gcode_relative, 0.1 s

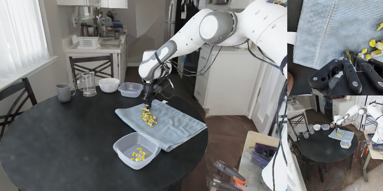R 675 -275 22, 0 -1 -100, -9 100 -1, 14. Camera 152 589 550, 50 -76 -41, -83 -55 2

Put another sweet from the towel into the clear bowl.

G91 G1 X0.0 Y0.0 Z0.0 A0.0 B0.0 C0.0 S0.0
